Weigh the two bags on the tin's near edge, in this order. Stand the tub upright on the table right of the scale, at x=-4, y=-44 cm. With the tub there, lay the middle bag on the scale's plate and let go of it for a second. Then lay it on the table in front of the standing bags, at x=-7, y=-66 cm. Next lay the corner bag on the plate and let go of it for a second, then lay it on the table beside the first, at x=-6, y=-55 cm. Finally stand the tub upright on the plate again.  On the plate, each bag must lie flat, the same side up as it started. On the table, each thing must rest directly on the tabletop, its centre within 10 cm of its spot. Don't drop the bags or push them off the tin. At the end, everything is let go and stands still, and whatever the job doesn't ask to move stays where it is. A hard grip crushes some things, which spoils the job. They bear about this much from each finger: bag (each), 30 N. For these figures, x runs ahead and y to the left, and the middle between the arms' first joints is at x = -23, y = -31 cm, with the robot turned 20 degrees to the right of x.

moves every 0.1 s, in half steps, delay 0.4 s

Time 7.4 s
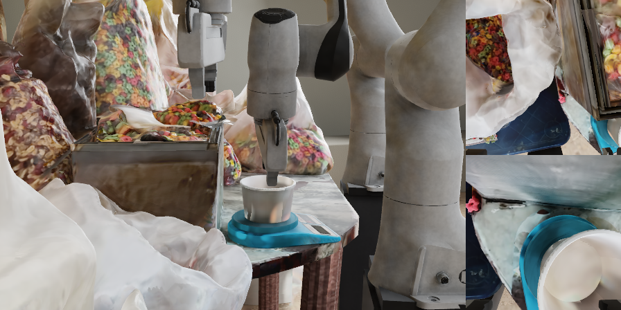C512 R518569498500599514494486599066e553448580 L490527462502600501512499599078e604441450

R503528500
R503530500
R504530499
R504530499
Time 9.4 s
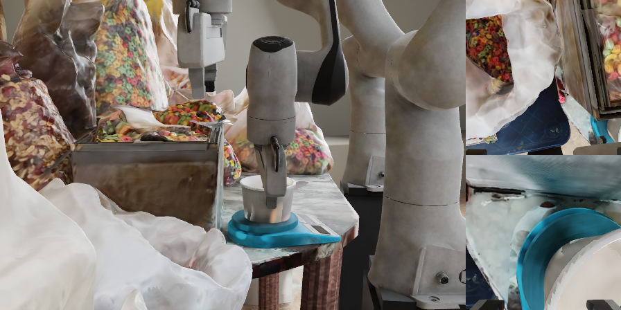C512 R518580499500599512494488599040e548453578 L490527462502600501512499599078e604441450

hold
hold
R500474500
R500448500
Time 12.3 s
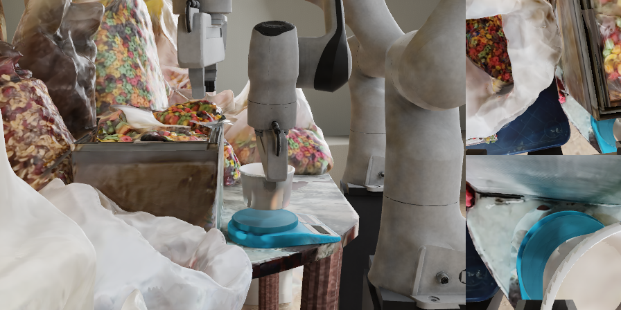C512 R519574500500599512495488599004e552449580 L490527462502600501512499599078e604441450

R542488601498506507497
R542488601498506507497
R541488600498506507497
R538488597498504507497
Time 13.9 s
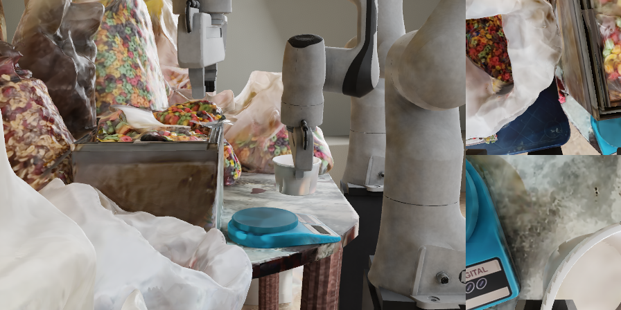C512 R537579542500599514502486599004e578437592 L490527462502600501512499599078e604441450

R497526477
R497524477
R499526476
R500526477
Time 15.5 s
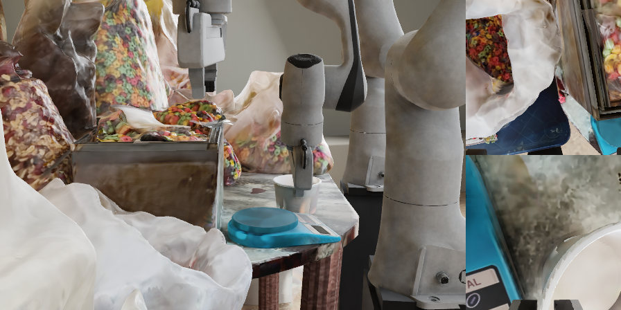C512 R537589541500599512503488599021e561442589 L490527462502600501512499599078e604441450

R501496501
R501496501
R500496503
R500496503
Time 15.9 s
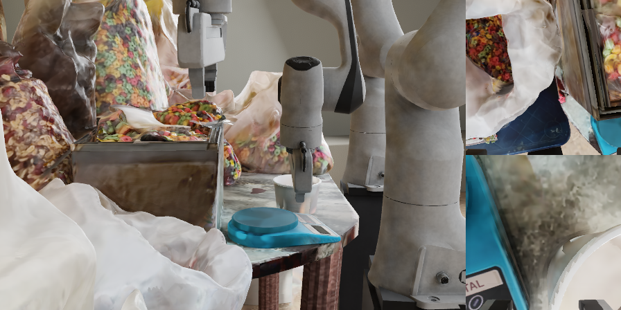C512 R537590540501599512503488599041e559443589 L490527462502600501512499599078e604441450

R500496503
R500496503
R500496503
R500496503
R500496503
R500496503
R500496503
hold
hold
R503500503
R503500503
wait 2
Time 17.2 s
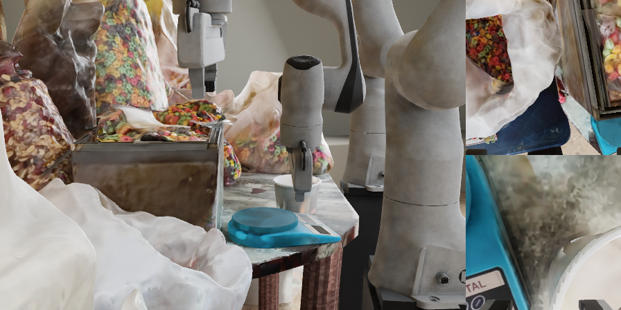C512 R537590540501599511503489599041e560442589 L490527462502600501512499599078e604441450

hold
hold
R500476497
R500452494
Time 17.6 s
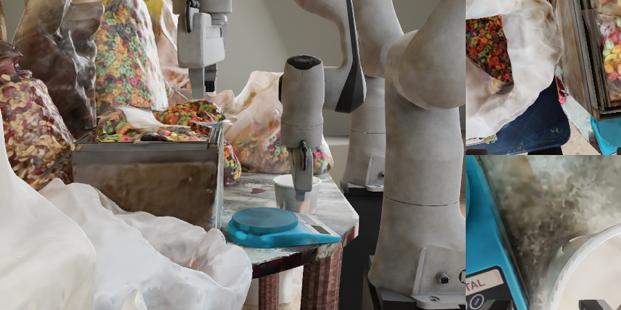C512 R537589540501599512503488599041e561442589 L490527462502600501512499599078e604441450

R499430493
R496416499
R493434507
R493458513
R472448508499504501520
R449428499496510499520
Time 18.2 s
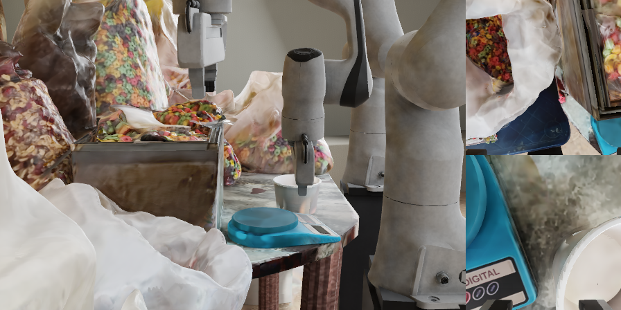C512 R538586538502599511504489599041e565440589 L490527462502600501512499599078e604441450

R428404489494512497509
R414384480493514498500
R410374476492516500500
R410376473489518500500
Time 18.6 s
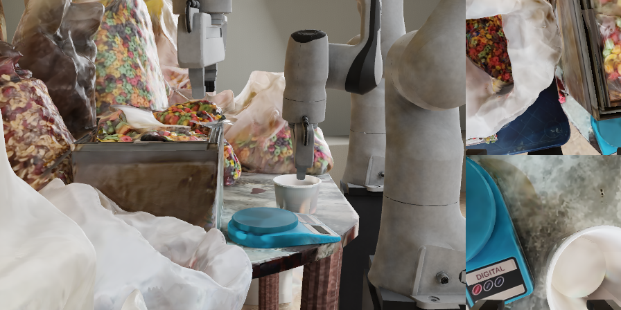C512 R536576538499599512506488599056e581436592 L490527462502600501512499599078e604441450

R411380472487520498500
R413386473489520497500
R403396475487520496521
R394406474487522496521
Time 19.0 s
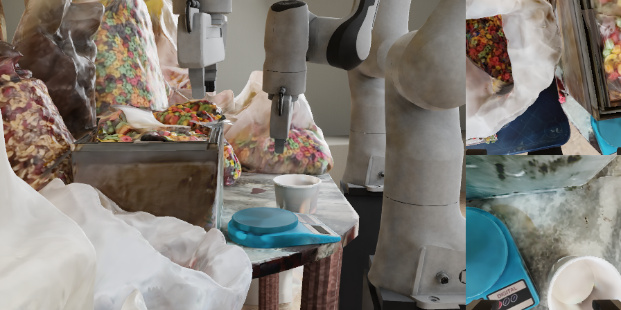C512 R524560537497599511515490598058e592435594 L490527462502600501512499599078e604441450

R390432479487520493510
R393456482489518491500
R400478483490516490500
R422498483493510490500
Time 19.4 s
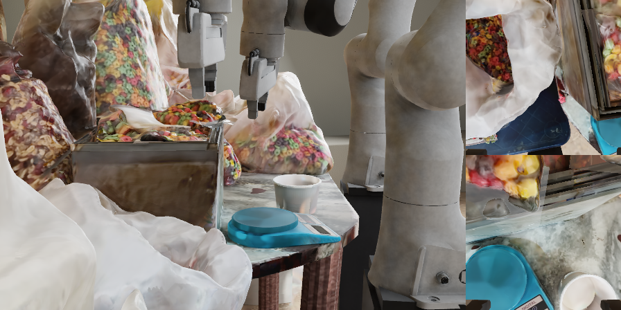C512 R512542534494600508525494597074e596435596 L490527462502600501512499599078e604441450

R428510483494508491500
R434516486494506491500
R438514488496506493500
R441514491496506493500
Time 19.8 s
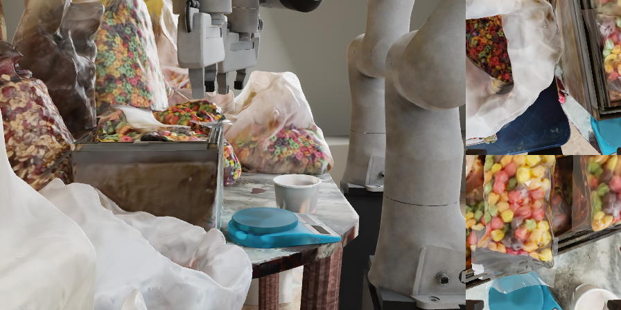C512 R499532534493600504534499594076e592435596 L490527462502600501512499599078e604441450

R446514491496504493500
R451514492496504493500
R453512492496504493500
R456512492497504494500
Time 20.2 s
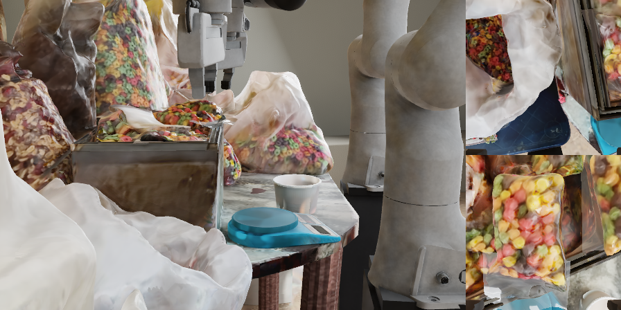C512 R492532533494600503538499593076e585435595 L490527462502600501512499599078e604441450

R458512494497502494500
R460514494497502494500
R466514494496502493500
R470514495496500493500
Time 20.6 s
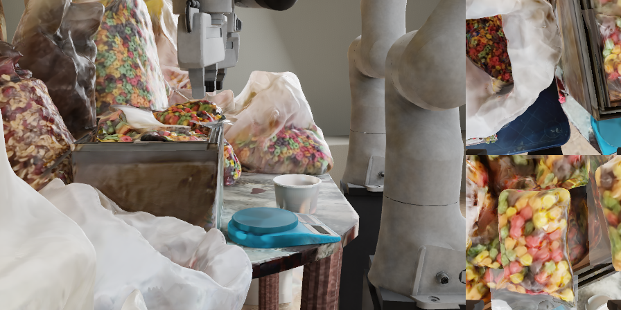C512 R488532533494600502540500592076e581436595 L490527462502600501512499599078e604441450

R473514495497500494500
R476514495497500494500
R479514495497500494500
R479514495497500494500
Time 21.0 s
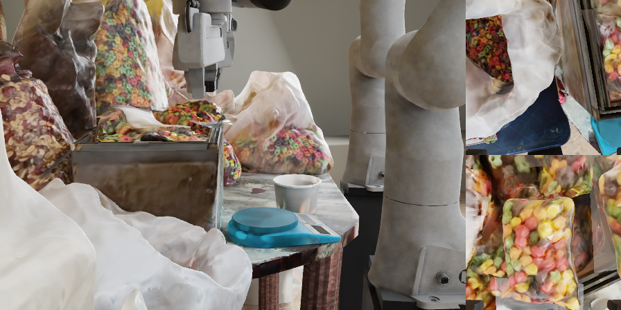C512 R485532532494600502541501591076e578436595 L490527462502600501512499599078e604441450

R479512495497500494500
R483512497
R492508497
hold
R503496500
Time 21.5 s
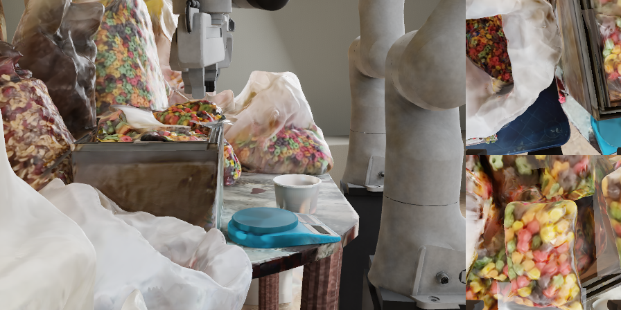C512 R484533532495600501541501591076e577436595 L490527462502600501512499599078e604441450

R506494503
R506492503
R506494503
R506494503
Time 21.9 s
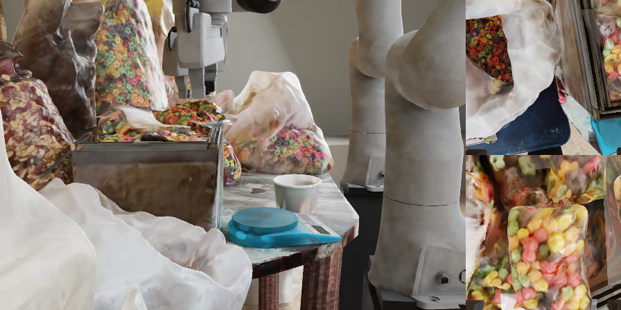C512 R482535532497600500542501591076e572437595 L490527462502600501512499599078e604441450

R506494503
R506494503
R506496503
R507500502
R507502502
R507504502
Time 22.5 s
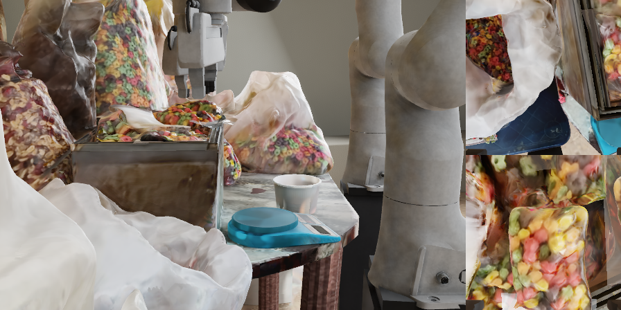C512 R481534532497600501541501591076e573437595 L490527462502600501512499599078e604441450

R504506501
R501504501
hold
hold
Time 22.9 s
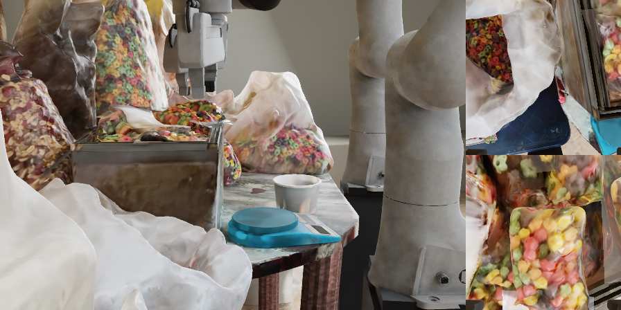C512 R482533532497600501541501591076e573437595 L490527462502600501512499599078e604441450

hold
hold
R473508510
R446518522
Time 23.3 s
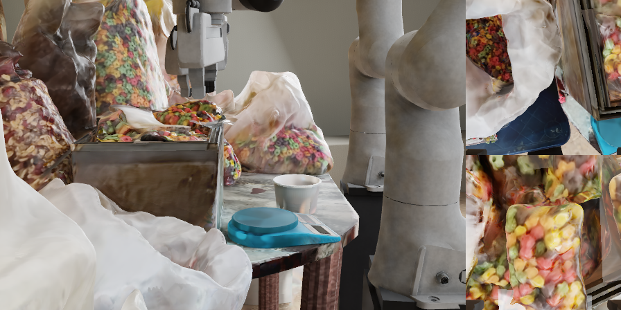C512 R482534532497600501541500591076e573437596 L490527462502600501512499599078e604441450

R439522523
R426530524
R422534517
R422532512
R428530506
R443524499
R459518495
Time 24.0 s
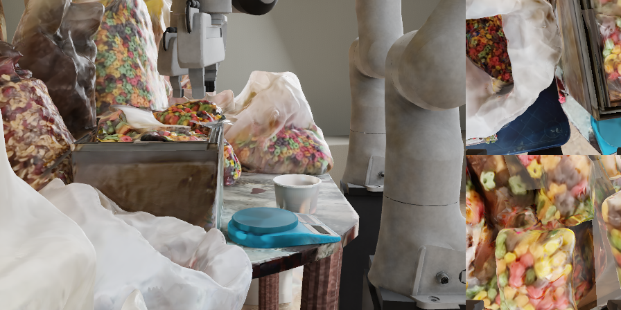C512 R477535537495600502542500591076e571437596 L490527462502600501512499599078e604441450

R470520493
R476526493
R477524494
R477530494
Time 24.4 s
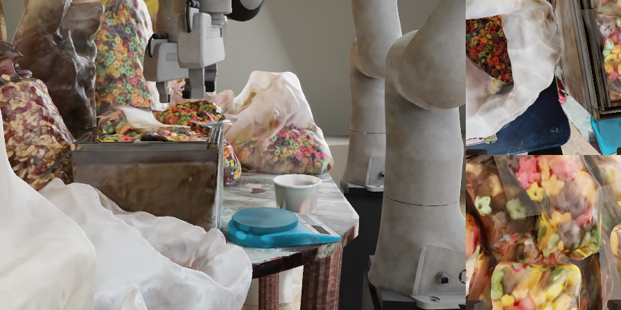C512 R471538539496600502542500591076e565439597 L490527462502600501512499599078e604441450

R480532494
R480532494
R482534496
R482536496
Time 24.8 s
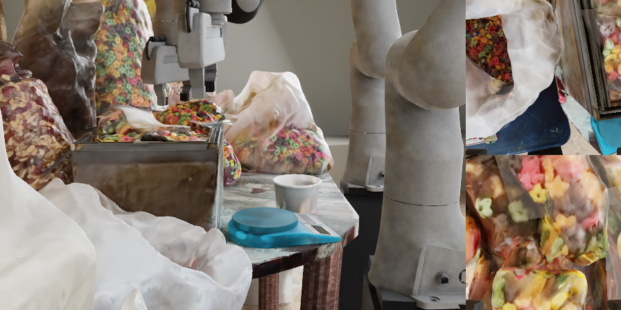C512 R470539539496600501541500591076e563439597 L490527462502600501512499599078e604441450

R483536497
R485530496
R486526497
R486520497
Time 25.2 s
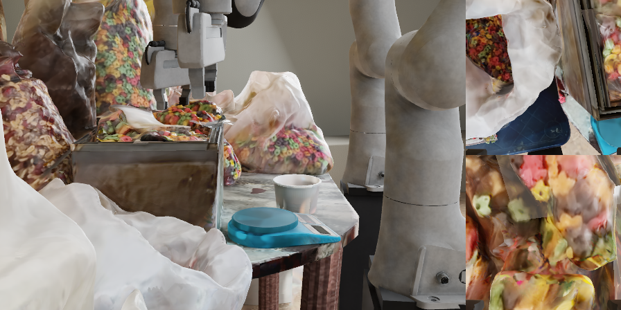C512 R469541539496600501541500591076e562440597 L490527462502600501512499599078e604441450

R486516497
R486516497
R486516497
R487516496
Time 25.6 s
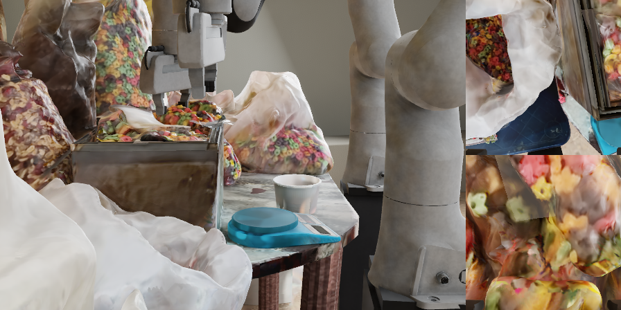C512 R469544539497600501540501592076e560441597 L490527462502600501512499599078e604441450

R490512496
R493506496
R494502494
R496496496
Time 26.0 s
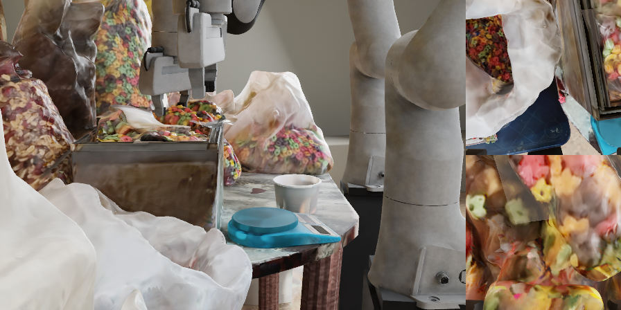C512 R468544539496600501540501592076e559441597 L490527462502600501512499599078e604441450

R499494496
R501494499
R503496500
R503496503
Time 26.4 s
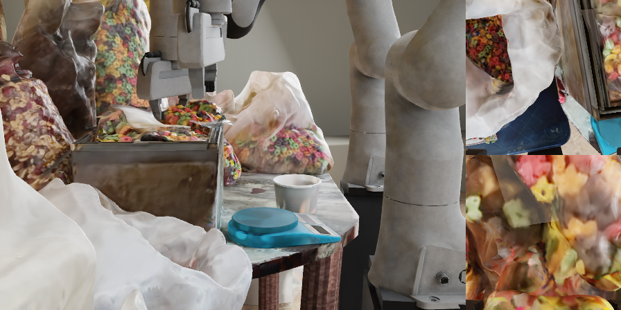C512 R467547539497600501541501591076e557442597 L490527462502600501512499599078e604441450

R503498503
R503498503
R503498503
R503498503
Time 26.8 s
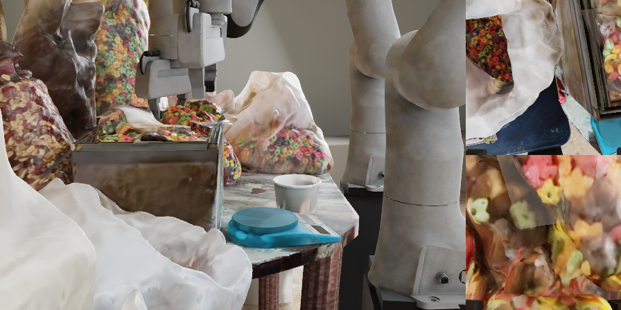C512 R467546538496600500541501591076e557442597 L490527462502600501512499599078e604441450

R503498503
R503498503
R503498503
R501496501
R501496501500498500490
R501496501500498500490
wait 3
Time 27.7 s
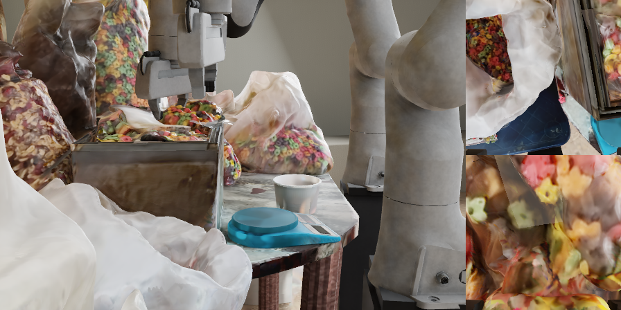C512 R467546538497600501541501591073e557442597 L490527462502600501512499599078e604441450

hold
hold
hold
hold
hold
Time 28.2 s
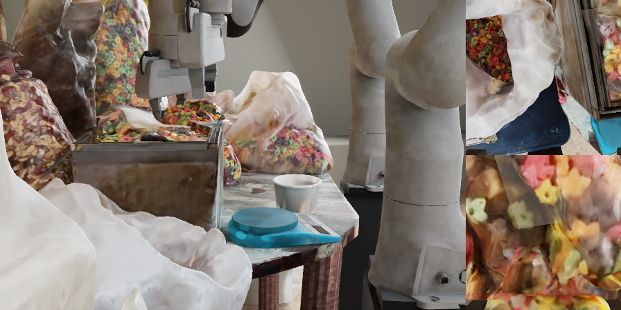C512 R467546538497600501541501591068e557442597 L490527462502600501512499599078e604441450

R503482500
R503462500
R501442499
R500430497
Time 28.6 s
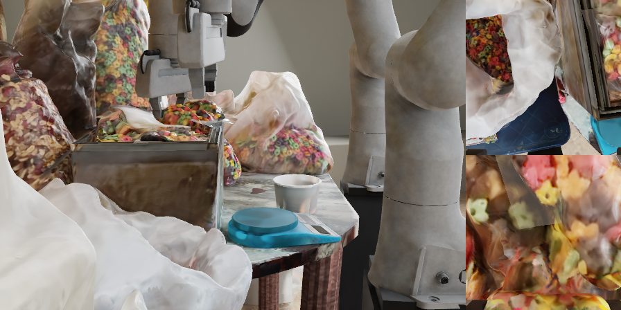C512 R467546538497600501541501591068e558442597 L490527462502600501512499599078e604441450

R501446496
R503468494
R504490493
R503502492496502496500
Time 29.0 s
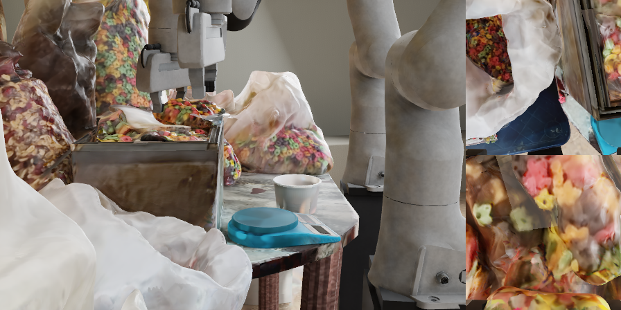C512 R467541539496600502540499592068e560441597 L490527462502600501512499599078e604441450

R503506492496502496500
R500504492
R499504493
R497504494
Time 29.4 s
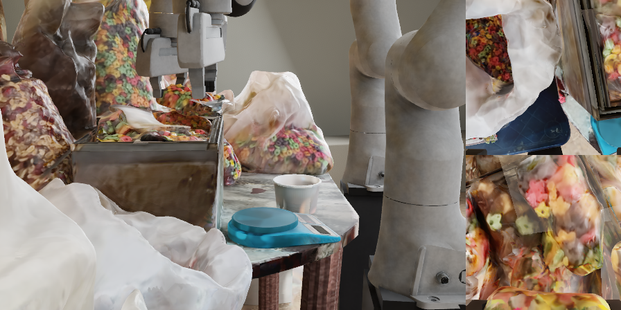C512 R467535539495600503540499592068e563439597 L490527462502600501512499599078e604441450

R497504497
R496504499
R496502499
R494500500
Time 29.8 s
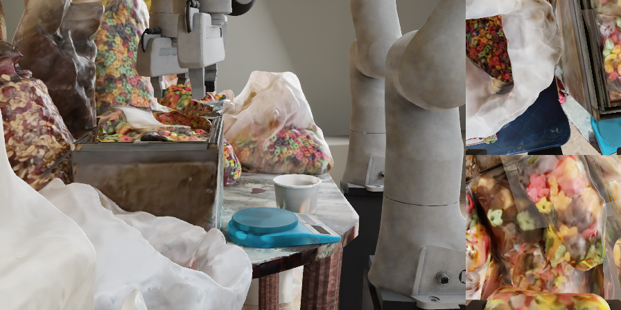C512 R468535538496600502540500591068e563439597 L490527462502600501512499599078e604441450

R494498500
R497498500
hold
hold
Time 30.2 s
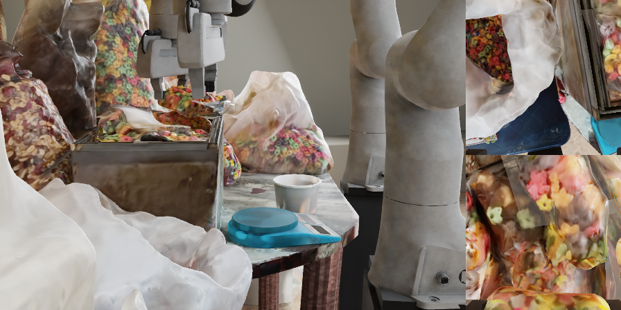C512 R468536538497600501540500591068e563440597 L490527462502600501512499599078e604441450

hold
R527502490500496500500
R555502480500492500500
R582504473500488500500
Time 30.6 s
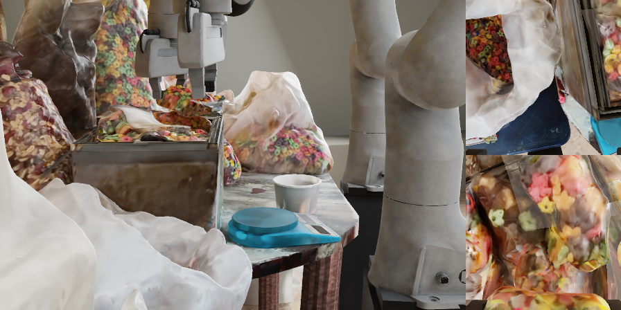C512 R467536538497600501541500591068e562440597 L490527462502600501512499599078e604441450

R601502472501486501500
R609498477501486504500
R612494480501486507500
R611496485503486509500
R609498486501486510500
